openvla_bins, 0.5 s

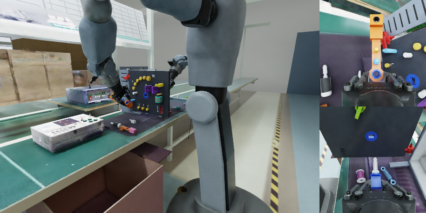R 17 -80 1108, -43 83 -35, -77 -14 62, 24. L -175 -17 914, 22 52 83, 56 -76 33, 34. Camera 309, 0 -97 -24

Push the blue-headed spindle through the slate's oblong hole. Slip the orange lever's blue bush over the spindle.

104 127 85 124 130 132 0 137 121 125 172 139 113 0
